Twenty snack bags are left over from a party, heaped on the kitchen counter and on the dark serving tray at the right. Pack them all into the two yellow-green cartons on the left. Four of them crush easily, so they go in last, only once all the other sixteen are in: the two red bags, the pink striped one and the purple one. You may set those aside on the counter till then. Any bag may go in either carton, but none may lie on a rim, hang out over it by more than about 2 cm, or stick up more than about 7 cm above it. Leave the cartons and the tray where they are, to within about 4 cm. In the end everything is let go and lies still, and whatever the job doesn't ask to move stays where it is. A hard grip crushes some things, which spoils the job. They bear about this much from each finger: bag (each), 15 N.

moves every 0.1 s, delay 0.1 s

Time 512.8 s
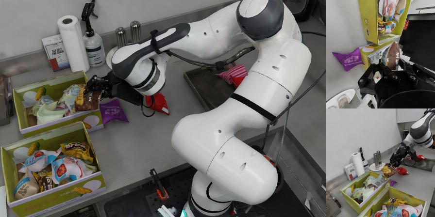C550 R430716450422563493442425469055e563617411

R419469541515455503500
R422493540513463504500
R424514538510471505500e423560534
R442547527506482505500
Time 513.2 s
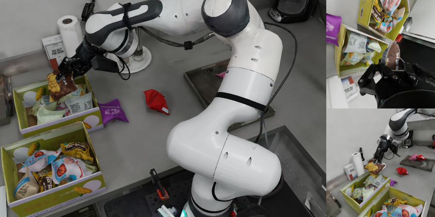C550 R407705458431566468462431439055e543620418

R459570519502490505500
R480584510501495505500
R494586505500497505500
R501572505501499505500
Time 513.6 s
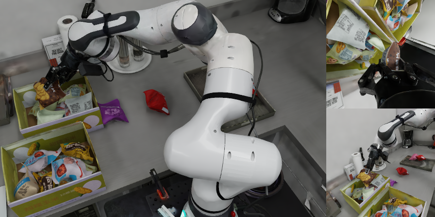C550 R394722460435566462470432433055e528634424

R502557506502500505500
R500535507503501504522
R498519508504501503522
R497509508504500503519
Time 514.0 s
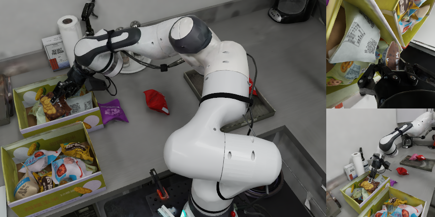C550 R395737459434564460472430435062e527645426

R497506508504500502510
R499506508504500502500
R500507507504500502500
R500507505503500502500
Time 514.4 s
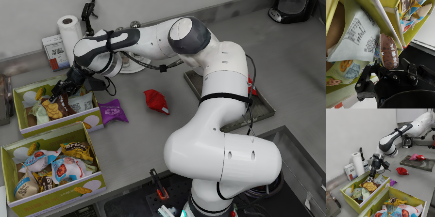C550 R394737460434564461472431434077e527646426

R500507503
R500506502
R501504501
R501502501
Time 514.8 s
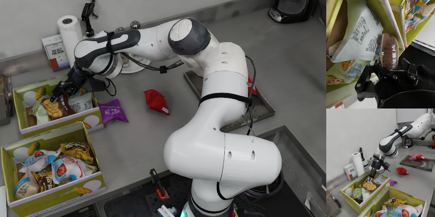C550 R394739461433564462473432432077e527647427

hold
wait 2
R510492505
R519483510
R539467520
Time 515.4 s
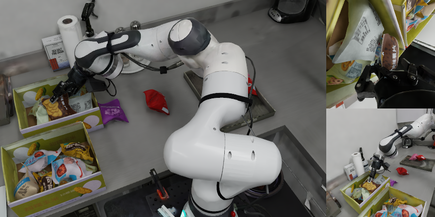C550 R395739462433564463473432432077e528647427

R556451526
R577446526500504495500
R590448522500509490500
R599468510500516484511
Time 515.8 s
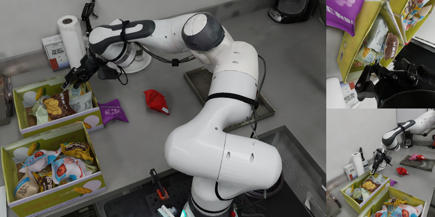C550 R409730474430564467470433432077e538641425

R603486500499522479511
R602506493499527476508
R603521489499530474500e511418458
R603528488500531473500e496423459
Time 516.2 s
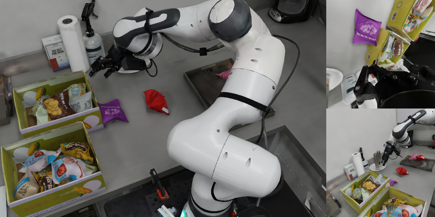C550 R438727481435574483447440440088e552625419

R603527490500532473500
R603524492501533473500
R602523493501534474500
R594525494501528478500
